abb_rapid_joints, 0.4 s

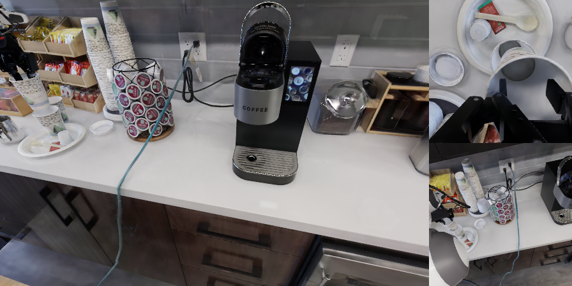R joints 13 11 9 -110 -3 122 14, 561 221 232, 0 0 -100, -17 99 0, 51. Camera 56 -606 483, 76 23 -60, 27 -96 -3
MoveAbsJ [13.0,10.7,9.1,-110.0,-3.0,121.9,13.6], vmax, fine, tool0;
g_MoveTo 50.7;

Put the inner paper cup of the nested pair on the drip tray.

MoveAbsJ [12.4,10.5,9.4,-110.1,-3.0,121.9,13.4], vmax, fine, tool0;
g_MoveTo 50.4;
